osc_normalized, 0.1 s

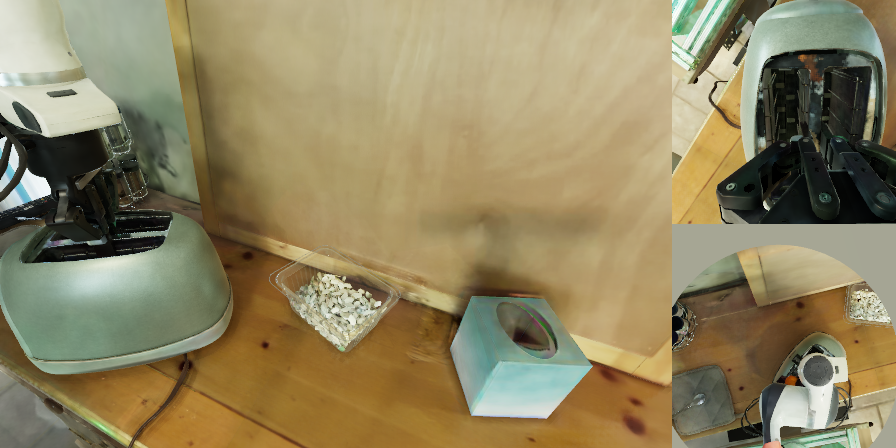R 326 -105 187, -1 0 -100, 76 65 -1, 14. Camera 163 -522 466, 75 35 -56, 45 -89 5

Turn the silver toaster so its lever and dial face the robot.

[-0.003, 0.002, -0.002, 0.004, -0.004, 0.182, 1.00]
